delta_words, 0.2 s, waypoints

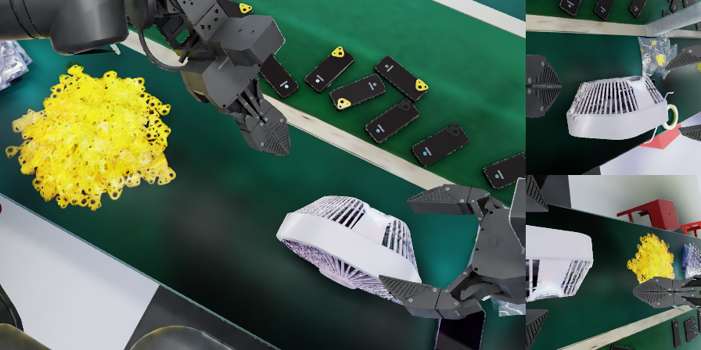R 162 526 59, -66 73 19, 45 18 87, 107. L 22 548 198, 51 77 -39, -61 0 -79, 0. Camera 751, 0 96 27, 100 0 0

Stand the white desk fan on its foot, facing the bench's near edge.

R right 16 up 24 near 3 tipaway 0 open 1
